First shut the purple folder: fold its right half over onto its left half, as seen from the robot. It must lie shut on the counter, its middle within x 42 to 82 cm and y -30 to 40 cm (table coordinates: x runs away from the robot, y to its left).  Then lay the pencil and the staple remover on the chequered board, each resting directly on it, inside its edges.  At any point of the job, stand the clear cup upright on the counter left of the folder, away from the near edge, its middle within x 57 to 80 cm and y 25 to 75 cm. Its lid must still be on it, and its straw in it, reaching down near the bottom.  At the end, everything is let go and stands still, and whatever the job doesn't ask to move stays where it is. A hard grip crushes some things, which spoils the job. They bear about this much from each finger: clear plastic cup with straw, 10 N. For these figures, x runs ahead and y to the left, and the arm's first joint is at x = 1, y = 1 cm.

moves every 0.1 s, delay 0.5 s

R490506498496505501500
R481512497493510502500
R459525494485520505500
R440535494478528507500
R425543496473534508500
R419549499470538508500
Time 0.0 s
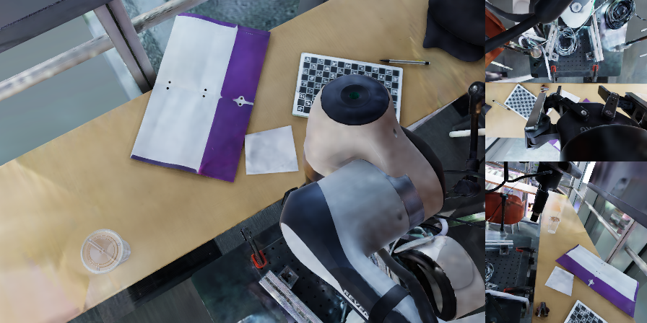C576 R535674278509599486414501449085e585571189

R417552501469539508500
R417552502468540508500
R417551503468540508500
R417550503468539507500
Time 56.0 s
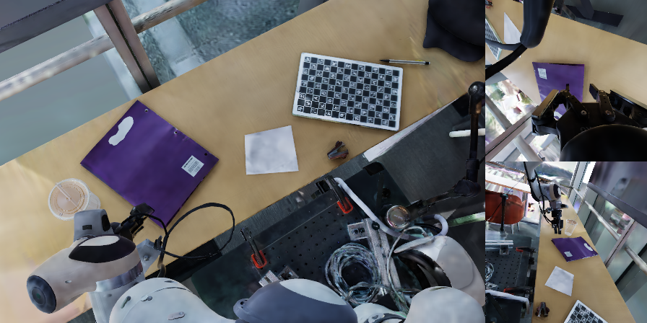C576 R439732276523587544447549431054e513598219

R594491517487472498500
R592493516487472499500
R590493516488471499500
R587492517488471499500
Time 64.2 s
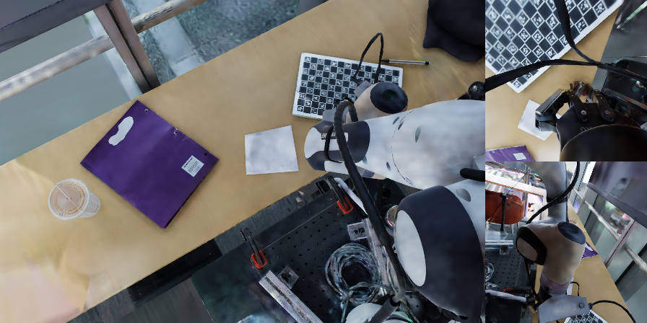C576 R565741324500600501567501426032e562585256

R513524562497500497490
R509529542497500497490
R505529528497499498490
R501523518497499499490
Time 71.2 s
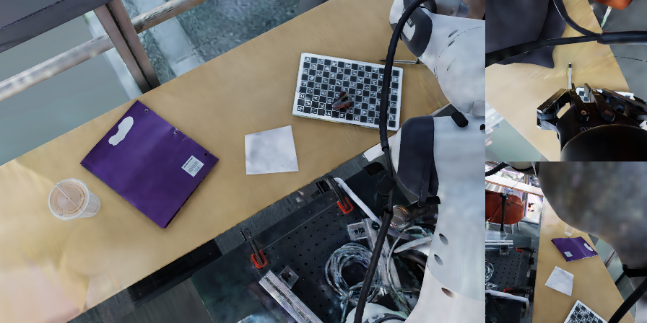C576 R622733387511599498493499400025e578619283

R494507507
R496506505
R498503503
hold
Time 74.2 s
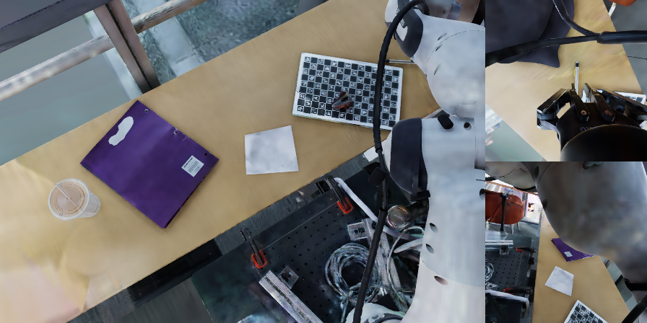C576 R621737390511599498494499400025e578627286

R504516513
R503514514503500500500
R503512514503500501500
R503510514503500501500
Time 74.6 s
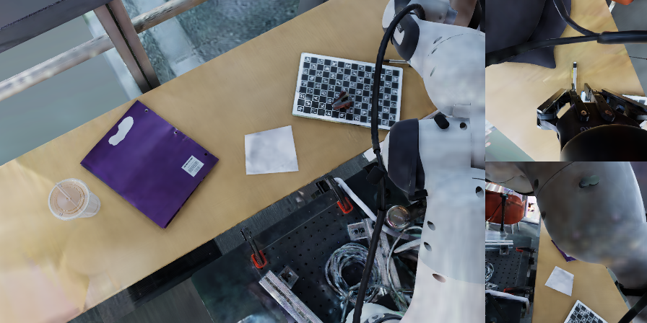C576 R621742388511599496493497400025e578628286

R503510513503500501500
R503510513
R503510513
R503510512
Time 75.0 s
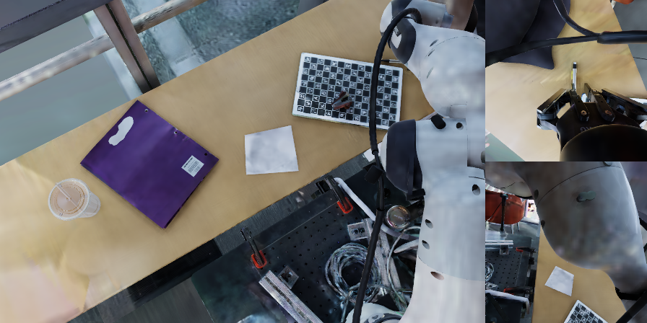C576 R621744388511599496494497400025e578630287

R503509509
R502503508
R500502505
R499502502
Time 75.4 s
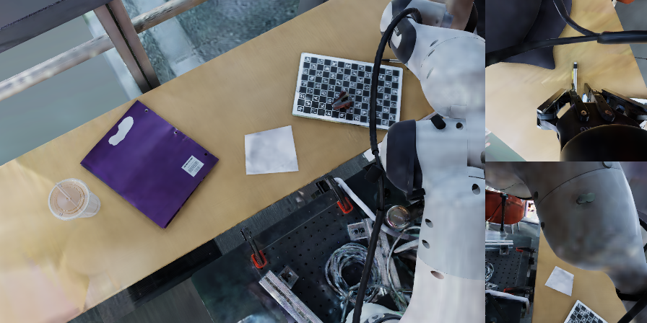C576 R621745389510599497493498400025e579631287

R499502500
R499502500
R499502499
R499502499500500499475
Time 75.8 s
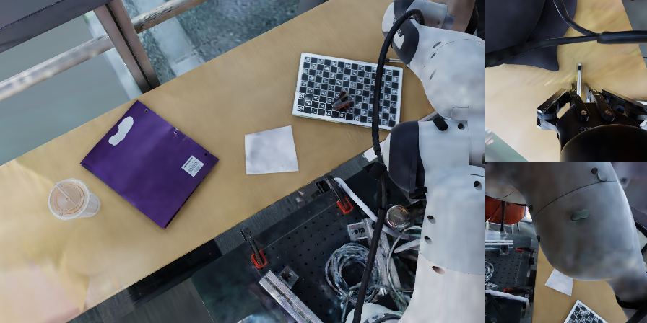C576 R622746391510600499493499400025e581633287

R499502499500500499475
R499502498499500499479
R499502496499501499489
R499502495498501500492
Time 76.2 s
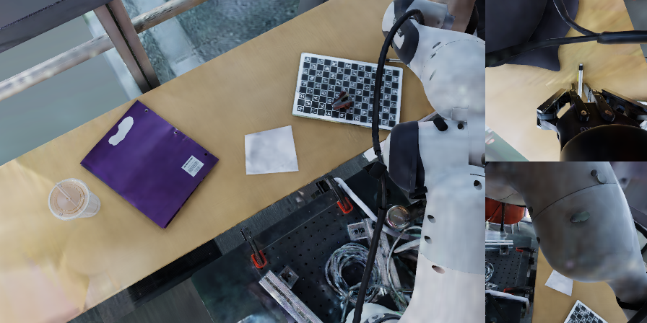C576 R622746391510600499494500400025e581634287

R499502495498501500492
R499502495498501500492
R499502495
R499502495
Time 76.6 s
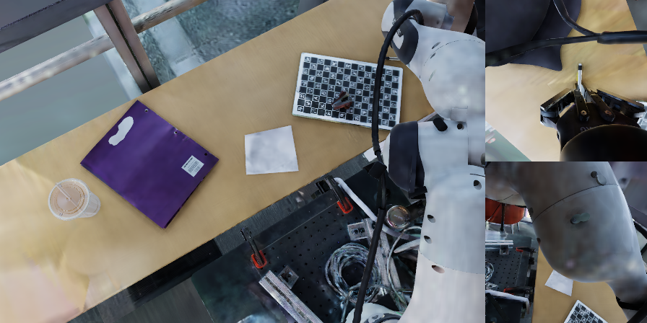C576 R622746392510599500494501400008e581634287

R499502495
R499502495
R497493494
R496483494
R486471489
R475459485
R454459475
R438462465
R429471457
R428479452
R444491455
R462499460
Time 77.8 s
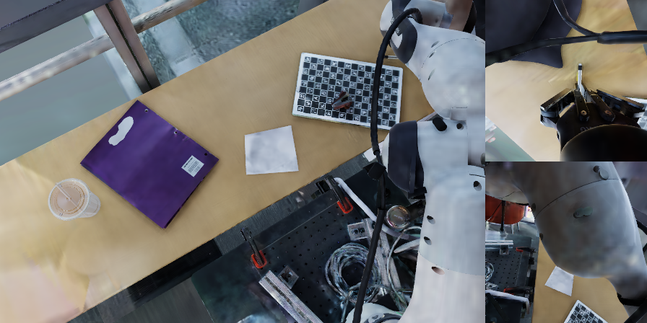C576 R615742392510600501494501400008e576629286

R482502468
R495502476
R501498482
R501498483
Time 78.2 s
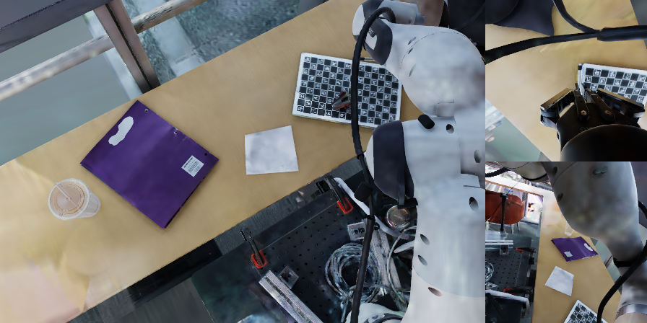C576 R595741385510600500495500400008e568621284

R501498483
R501498483
R501498483
R501498483
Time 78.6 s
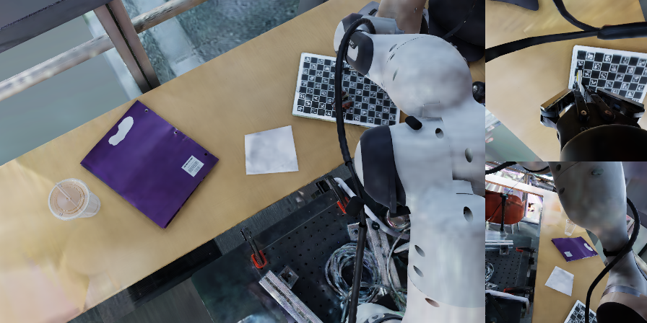C576 R591744383510600500495500400008e564618282

R501498483
R501498483
R501498483
R501498483
R501498490499502499524
R501497496499502499524
R501489496498502499523
R501480495498502499513
R500461493
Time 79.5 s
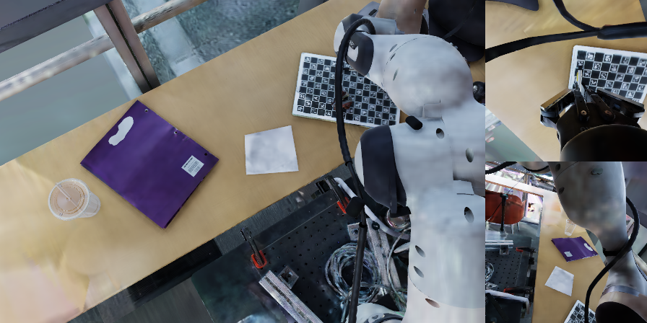C576 R591744383510600500495501400009e564618282

R498444492
R489430486498503502536
R481421480497504504536
R471421471497505505533
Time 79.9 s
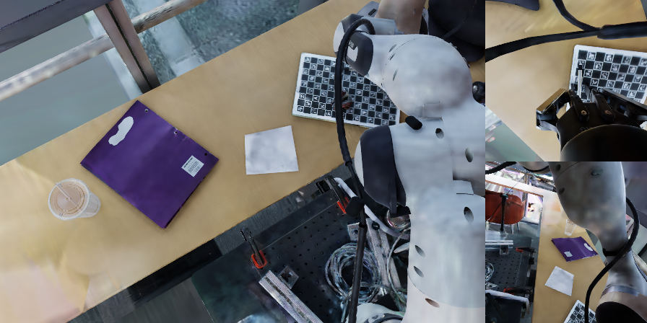C576 R591744383510599501495501400033e564618282

R464425463497506506524
R461432458496507506514
R461437455496507506505
R469448458496506505500
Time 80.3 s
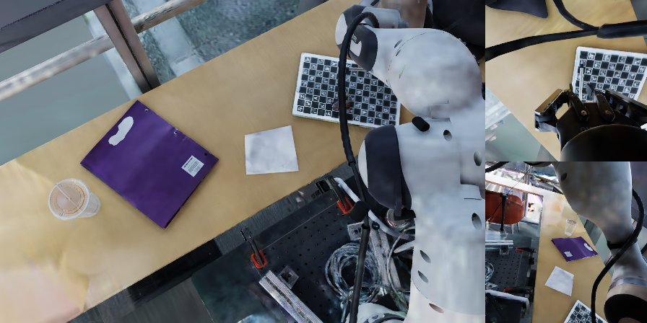C576 R589732386509600503494503400045e564612279

R477458461496505504500
R488471466496504502500
R495481470496503501500
R500486473496502500500
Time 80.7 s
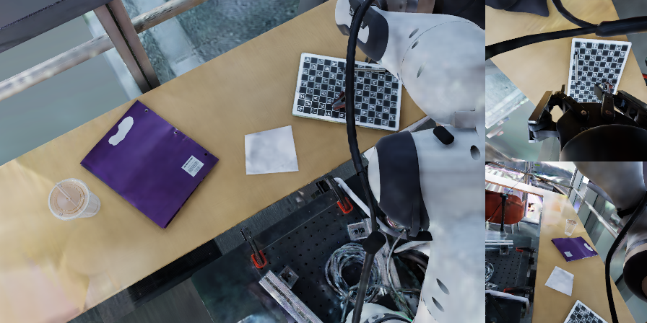C576 R578715383503600503490503401068e563602273

R501488475496502500500
R501488477497502500500
R501487478497502500500
R500486480497501500500
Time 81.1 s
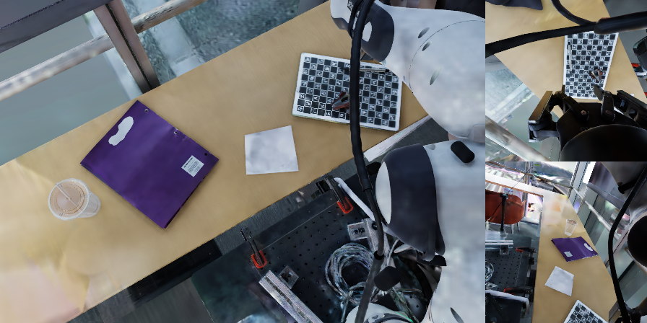C576 R572707379500600503488503401068e563596268

R500488485
R501491491
R501496496
hold
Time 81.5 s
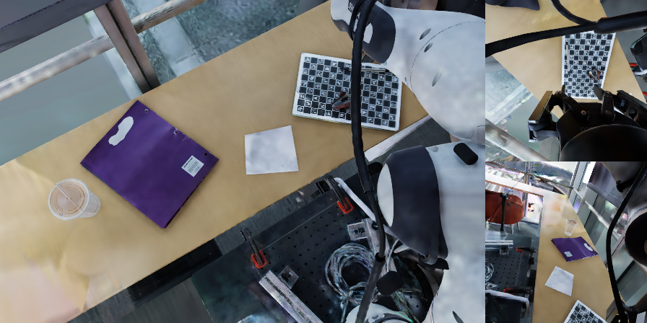C576 R573707377500600501487501401068e563594266

R501503503
R501504504
R500503505
R500503505
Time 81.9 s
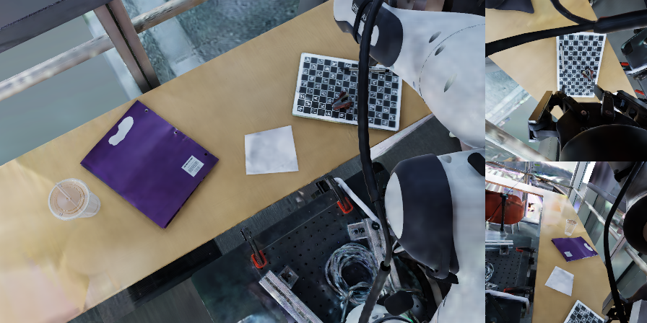C576 R572703373500600499486499401068e563591263

R500503505
R501503505
R501502505
R501501505
R501500505
R501499504
R501499503
